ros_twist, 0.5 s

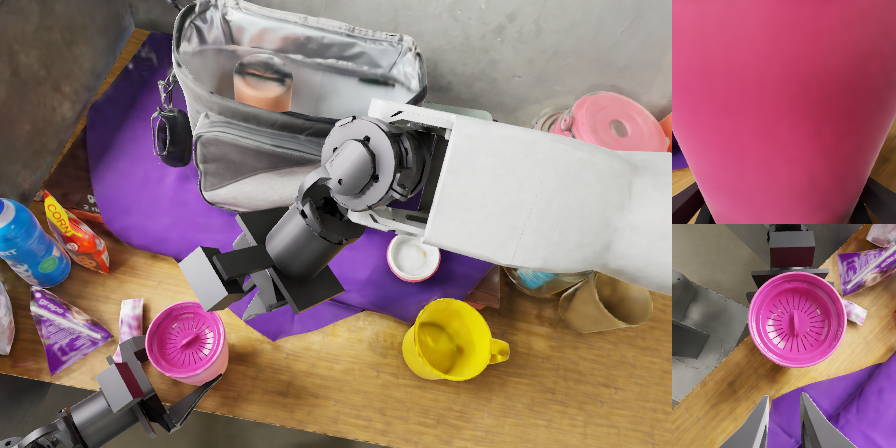R 422 51 214, -22 51 -83, 91 41 1, 19. L 406 117 53, 44 -89 -12, -90 -44 -1, 71. Camera 302 52 643, 41 -23 -88, -18 -97 16

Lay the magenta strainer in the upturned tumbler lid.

right_twist: {linear: {x: -0.013, y: 0.049, z: -0.002}, angular: {x: -0.03, y: -0.01, z: 0.09}}
right_gripper: {position: 0.019}
left_twist: {linear: {x: 0.000, y: 0.000, z: 0.000}, angular: {x: 0.00, y: 0.00, z: 0.00}}
left_gripper: {position: 0.031}
